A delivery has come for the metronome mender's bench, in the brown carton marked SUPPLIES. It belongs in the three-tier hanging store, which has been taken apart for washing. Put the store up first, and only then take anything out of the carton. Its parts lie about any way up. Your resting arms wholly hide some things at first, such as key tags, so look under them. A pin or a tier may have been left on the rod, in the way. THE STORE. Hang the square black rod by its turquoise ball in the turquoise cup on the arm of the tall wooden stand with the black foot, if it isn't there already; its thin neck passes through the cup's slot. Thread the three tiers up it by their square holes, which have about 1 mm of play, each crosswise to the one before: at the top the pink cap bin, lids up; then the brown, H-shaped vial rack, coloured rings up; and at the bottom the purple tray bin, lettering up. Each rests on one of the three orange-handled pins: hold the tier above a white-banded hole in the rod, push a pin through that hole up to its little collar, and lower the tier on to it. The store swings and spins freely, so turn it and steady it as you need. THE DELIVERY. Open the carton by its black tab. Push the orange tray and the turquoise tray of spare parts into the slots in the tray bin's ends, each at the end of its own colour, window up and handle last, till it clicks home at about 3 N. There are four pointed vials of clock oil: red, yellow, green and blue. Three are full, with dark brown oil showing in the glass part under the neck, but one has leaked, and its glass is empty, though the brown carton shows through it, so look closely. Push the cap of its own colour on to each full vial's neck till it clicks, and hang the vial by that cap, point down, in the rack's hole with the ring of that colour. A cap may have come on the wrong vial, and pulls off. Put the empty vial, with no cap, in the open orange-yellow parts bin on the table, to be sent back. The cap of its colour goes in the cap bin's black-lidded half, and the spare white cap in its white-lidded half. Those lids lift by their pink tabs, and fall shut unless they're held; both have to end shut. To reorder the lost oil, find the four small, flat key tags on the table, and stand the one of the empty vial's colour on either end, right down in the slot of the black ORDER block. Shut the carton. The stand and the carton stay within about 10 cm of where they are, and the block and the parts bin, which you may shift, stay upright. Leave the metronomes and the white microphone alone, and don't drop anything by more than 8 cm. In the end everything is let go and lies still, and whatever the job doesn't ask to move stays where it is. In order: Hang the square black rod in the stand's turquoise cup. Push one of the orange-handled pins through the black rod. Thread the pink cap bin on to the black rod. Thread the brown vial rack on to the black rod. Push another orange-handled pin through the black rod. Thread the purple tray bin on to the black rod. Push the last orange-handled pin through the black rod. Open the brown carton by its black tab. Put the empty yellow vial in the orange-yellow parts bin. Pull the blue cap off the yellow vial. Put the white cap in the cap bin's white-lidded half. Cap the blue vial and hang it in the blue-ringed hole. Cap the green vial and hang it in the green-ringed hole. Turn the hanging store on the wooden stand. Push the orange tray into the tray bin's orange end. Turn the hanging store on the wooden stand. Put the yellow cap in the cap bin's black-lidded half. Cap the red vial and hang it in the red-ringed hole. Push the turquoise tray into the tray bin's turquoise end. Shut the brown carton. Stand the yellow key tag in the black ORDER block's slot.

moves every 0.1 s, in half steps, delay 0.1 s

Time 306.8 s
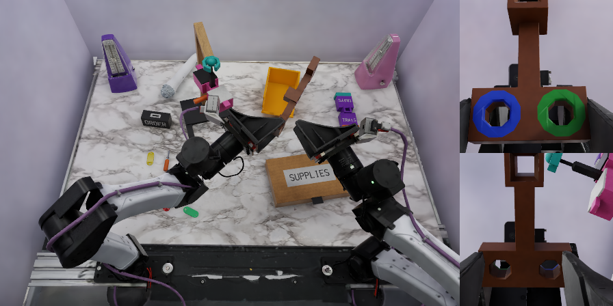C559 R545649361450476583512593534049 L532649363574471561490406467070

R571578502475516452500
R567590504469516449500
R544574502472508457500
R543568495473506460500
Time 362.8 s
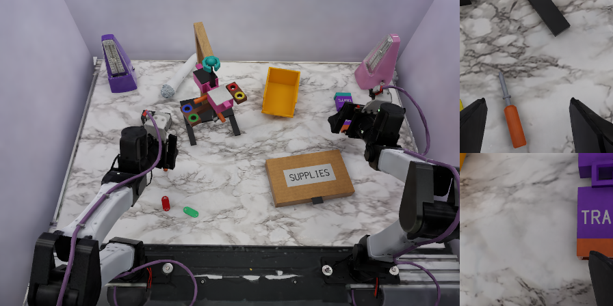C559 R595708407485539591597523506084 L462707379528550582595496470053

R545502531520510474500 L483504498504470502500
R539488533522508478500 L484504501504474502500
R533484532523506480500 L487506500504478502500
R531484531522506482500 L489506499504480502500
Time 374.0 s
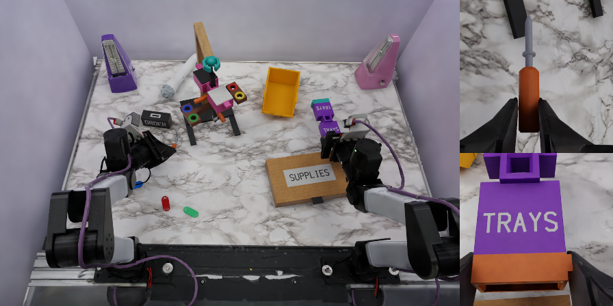C559 R582706390490523597599498511055 L463712383549543576570429495012

R450504435492506503490 L515452528508510462490
R452508436492506503490 L515450528508510462490
R454508439491508500490 L513452527507510463490
R453498446495510502490 L512454526507510463490
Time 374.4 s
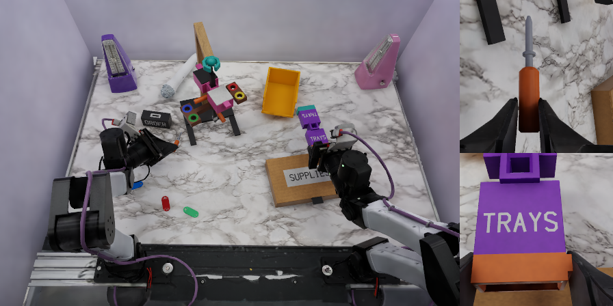C559 R570704380484523596599498516055 L464711385557535575556417496012

R452490452496512503490 L513454524506510465490
R451482455497512505490 L511456523506510465490
R474484471497514505490 L508458520509508473490
R473482473500516504490 L507458521509508473490
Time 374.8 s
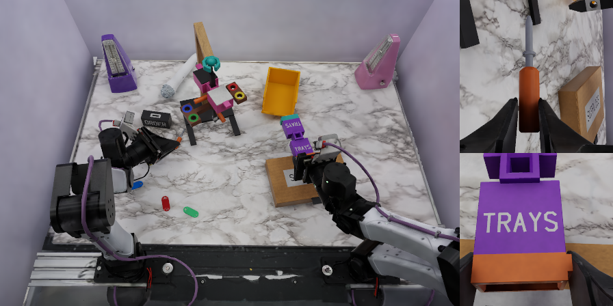C559 R558704371480524595598498521055 L466709386563526573541409497012

R462480472500516504490 L507458521510508471490
R444478465501512503490 L506460523507508468490
R430480461500508504490 L505464521507506477490
R439484465500512504490 L505464518509504487490
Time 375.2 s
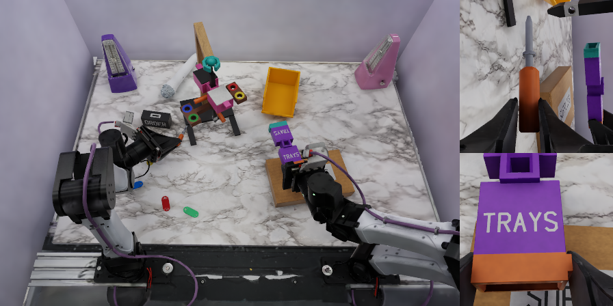C559 R549703365478524595597498523055 L467708388568518571528404498012

R445484466500514504490 L504464515510502494490
R440484468500514504490 L502470514510502498490
R437484469502514505490 L502476514509502500490
R436486471503514504490 L500476513509502500490
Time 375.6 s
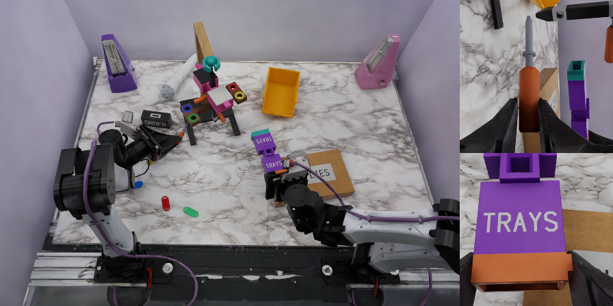C559 R536703358475524594597499526055 L467706388568515572524403498012

R436490472503512504490 L500476513509502500490
R434488476503512504490 L499480511508502502490
R433488478502512505490 L502486505506502501490
R429490480502510505490 L502492501
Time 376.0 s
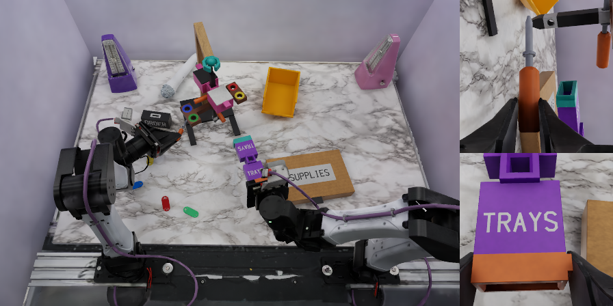C559 R523704353474524593596500527055 L467704390568513572524403495012

R427494481503510504490 L501496498
R430498483502508501490
R456496489502510501490
R463492493502508501490
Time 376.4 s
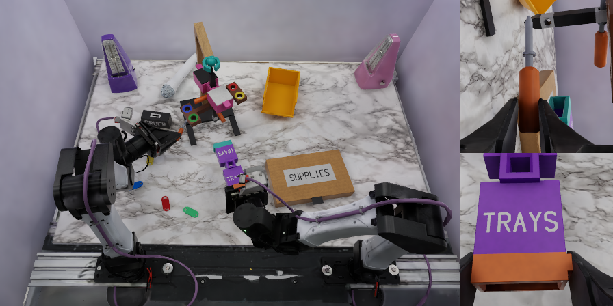C559 R510705349471524593596502529055 L467703390569513572524403494012

R470492498504506500490
R464494500503504499490
R463496497503502499490
R466490496504500502490
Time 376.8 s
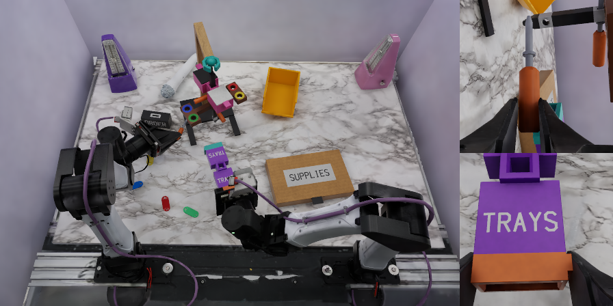C559 R504706349471524592596502530055 L467703390569512572524403494012

R472484497
R477484502
R479486505
R479486510
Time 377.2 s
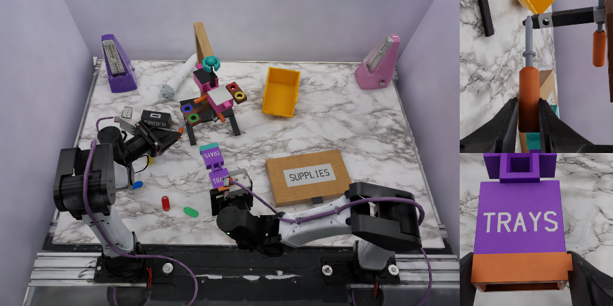C559 R501707349470523592595503530055 L467703390569512572524403494012

R481488515
R480488517503504499490
R484488514
R489488513
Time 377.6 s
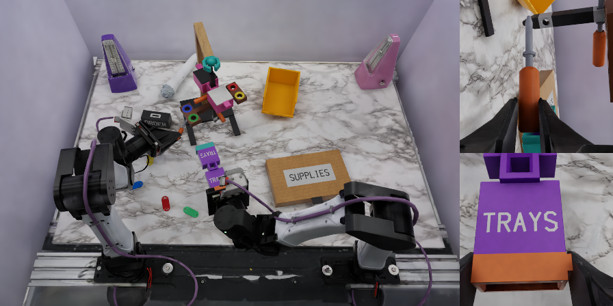C559 R499707350469523592595503531055 L467703390569512572524403494012

R494488508
R495486506
R495488506
R496488504
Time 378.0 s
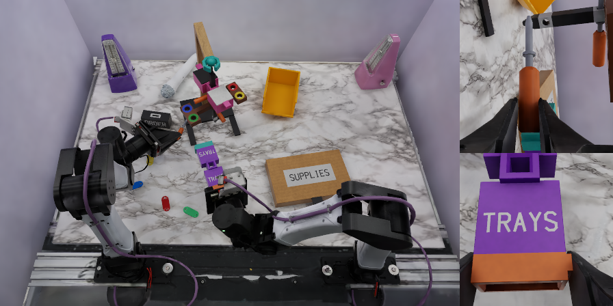C559 R498707350469523592595503531055 L467703390569512572524403494012

R497490505
R503496504
R508502502501504494490
R510506503501504494490
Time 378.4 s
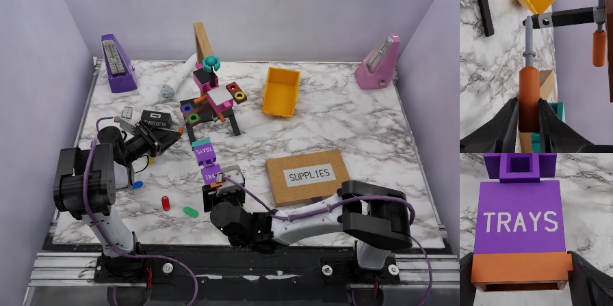C559 R496705351469522592595505531055 L467703390569512572524403494012

R510506503501504494490
R506502501
R504500502
hold
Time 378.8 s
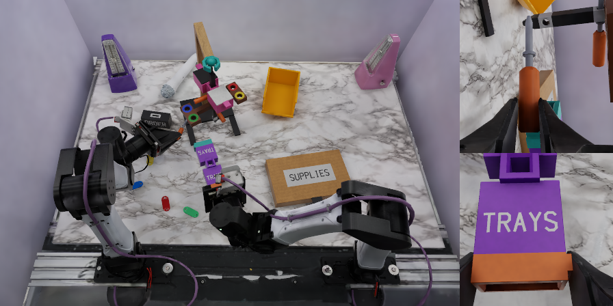C559 R497706351471523593595502530055 L467703390569512572524403494012

hold
hold
R490506511502494501490
R478512522502490501490
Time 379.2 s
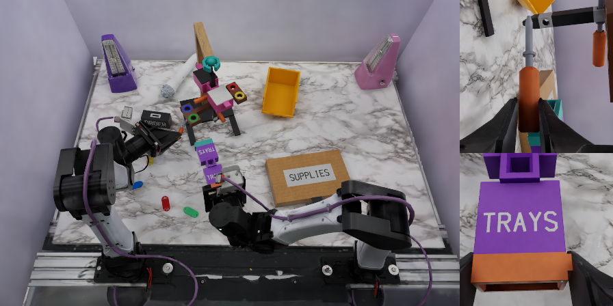C559 R498705351471522593596502529055 L467703390569512572524403494012

R481528533501486498490
R484540537499480497490
R483532538499476502490
R485528539500474504490
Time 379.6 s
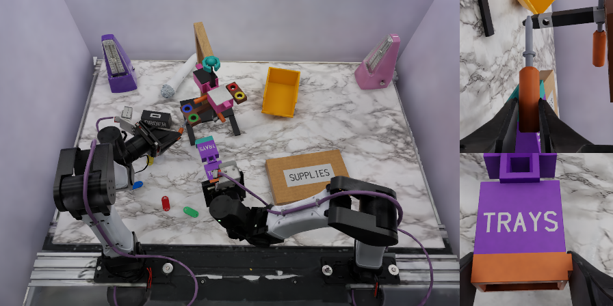C559 R498710358471523593595497530055 L467703390569512572524403494012

R488528538500472504490
R488528538501470503490
R488526538501468503490
R486524538502468505490
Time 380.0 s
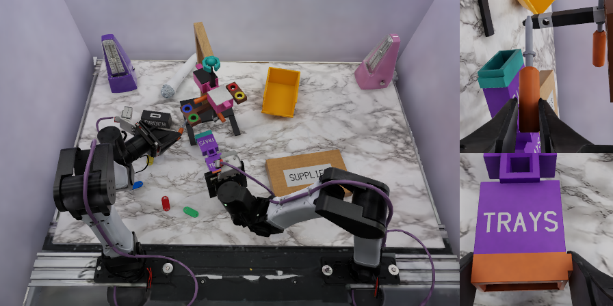C559 R498715367466524591593495536055 L467703390569512572524403494012

R484516541503470508490
R483508543503470508490
R482496549504474511490
R482484554506476514490
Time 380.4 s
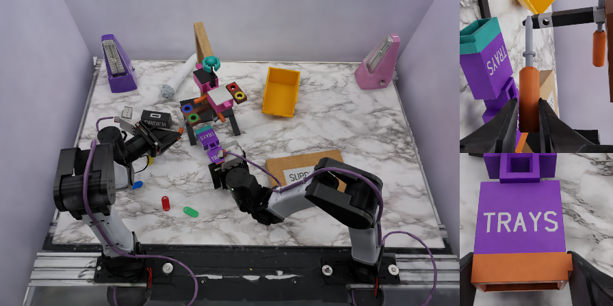C559 R500720376461526588590494542055 L467703390569512572524403494012

R482478554505480516490
R480474548507480517490
R480472539508482515490
R476470522508482515490
